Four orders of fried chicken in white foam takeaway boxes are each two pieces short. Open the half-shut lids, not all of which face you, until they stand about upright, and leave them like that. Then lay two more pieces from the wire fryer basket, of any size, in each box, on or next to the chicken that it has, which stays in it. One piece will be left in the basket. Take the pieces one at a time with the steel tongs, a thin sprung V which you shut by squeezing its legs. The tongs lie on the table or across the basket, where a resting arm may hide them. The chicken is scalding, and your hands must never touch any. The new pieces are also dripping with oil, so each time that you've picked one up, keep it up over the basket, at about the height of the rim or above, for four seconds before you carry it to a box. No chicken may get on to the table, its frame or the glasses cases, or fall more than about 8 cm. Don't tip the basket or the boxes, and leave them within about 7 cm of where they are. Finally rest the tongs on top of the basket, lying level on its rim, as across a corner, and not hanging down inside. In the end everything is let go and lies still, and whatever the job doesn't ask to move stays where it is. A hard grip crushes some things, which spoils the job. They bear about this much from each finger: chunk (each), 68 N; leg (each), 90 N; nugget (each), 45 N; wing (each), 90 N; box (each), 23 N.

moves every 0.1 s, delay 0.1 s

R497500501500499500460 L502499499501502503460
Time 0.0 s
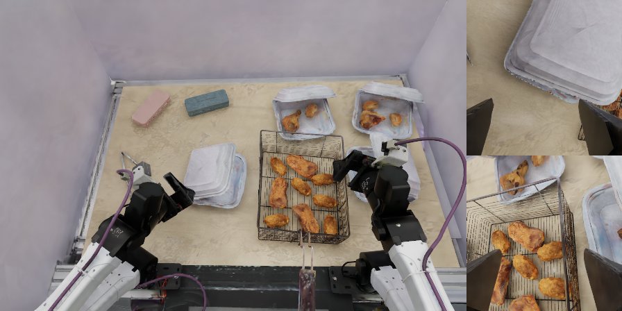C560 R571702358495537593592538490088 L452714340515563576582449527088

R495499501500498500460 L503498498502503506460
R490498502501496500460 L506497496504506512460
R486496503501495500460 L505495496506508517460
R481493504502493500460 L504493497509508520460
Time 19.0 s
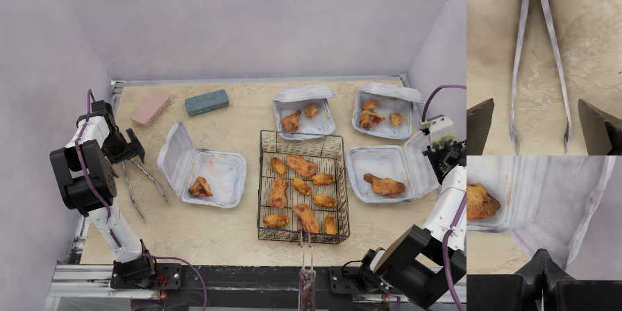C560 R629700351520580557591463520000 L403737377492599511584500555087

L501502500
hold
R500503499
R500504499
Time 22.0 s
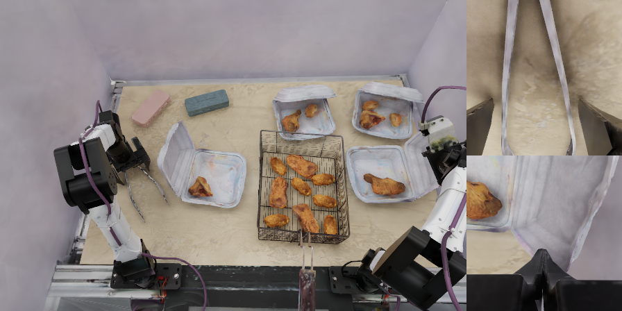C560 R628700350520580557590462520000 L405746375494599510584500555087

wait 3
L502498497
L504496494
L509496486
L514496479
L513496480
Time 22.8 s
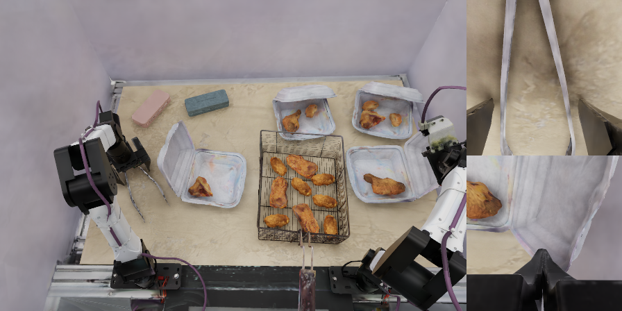C560 R628700350520580557590462520000 L407746372494599509584499555087

L511496483
L508495487
L508495486
L506495488
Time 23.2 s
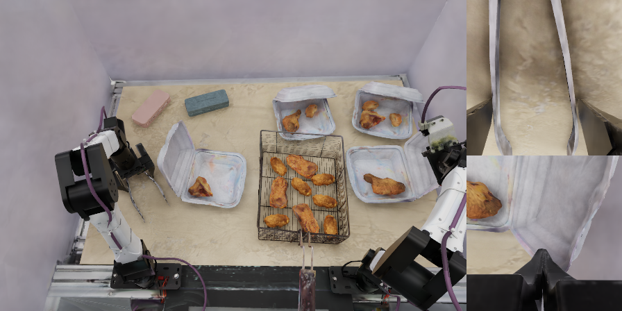C560 R628700350520580557590462520000 L410746367495600508584500555087

L504496492502499502500
L502497494503499502500
L503497494503499502500
L504498493503499502500
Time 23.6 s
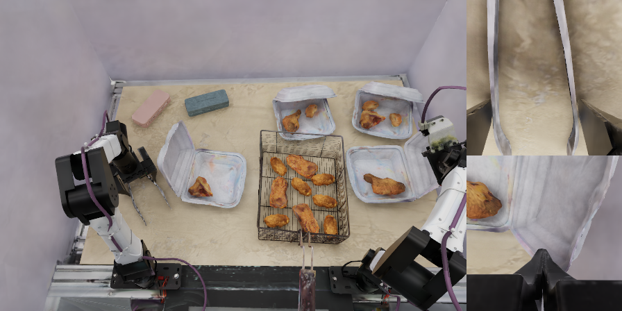C560 R628700350520580557590462520000 L412746364495600508584499555087

L503498494
L502499496
L502500497
L501500498501499501460
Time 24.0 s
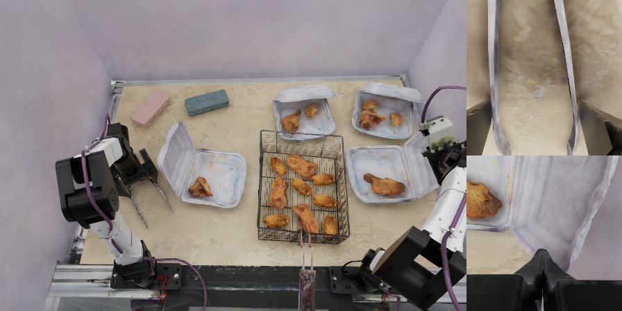C560 R628700350520580557590462520000 L413746363495599509584499555087

L501500498501499501460
L501500498501499501460
L500500498501500501463
L500500498501500501467
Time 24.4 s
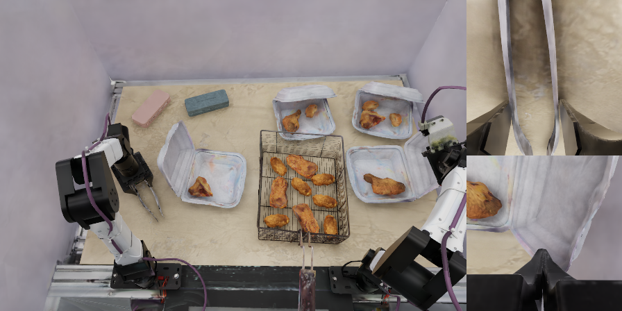C560 R628700350520580557590462520000 L413746363495599509584499555044

L500500498501500501476
L499500499501500501476
L499500499500500501476
hold
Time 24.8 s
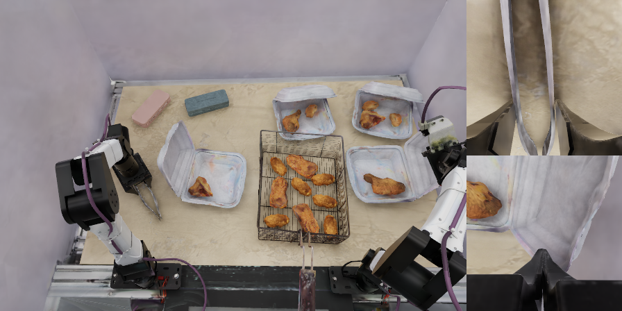C560 R628700350520580557590462520000 L413746362495599510584499555039

hold
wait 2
L500488500500500500509
L501477500
L501477500
